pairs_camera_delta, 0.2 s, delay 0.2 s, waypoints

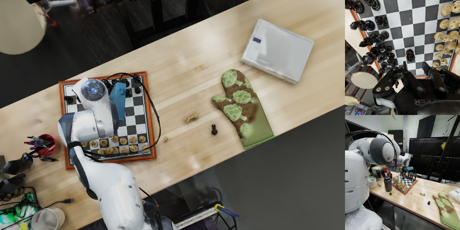R -294 -16 1308, -18 16 97, -4 98 -17, 50. Camera 1413, 0 -14 -99

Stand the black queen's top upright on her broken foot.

position x=+0 y=-2 z=+2 rotation rx=+0.1 ry=+0.7 rz=-0.2
